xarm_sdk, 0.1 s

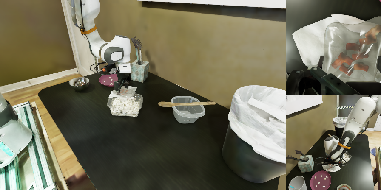R 558 162 15, -1 0 -100, 92 39 -1, 88. Camera 137 -496 519, 56 61 -56, 76 -65 5
arm.set_servo_cartesian([558.0, 162.1, 14.9, -179.5, -0.2, 113.0])
arm.set_gripper_position(850)

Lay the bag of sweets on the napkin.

arm.set_servo_cartesian([556.6, 161.5, 48.0, -179.4, -0.2, 112.9])
